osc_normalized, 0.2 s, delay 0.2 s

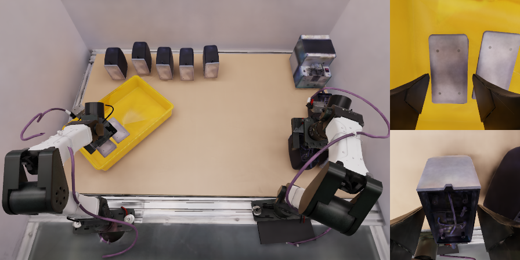R 192 -409 93, 29 -5 -95, -12 -99 1, 83. L 300 349 30, 40 41 -82, 72 -70 0, 69. Camera -117 -5 842, 47 -2 -88, -6 -100 -1

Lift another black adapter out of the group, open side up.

[0.000, 0.000, 0.000, 0.004, 0.001, 0.001, -0.88, -0.002, 0.002, 0.002, 0.000, 0.000, 0.000, -0.54]
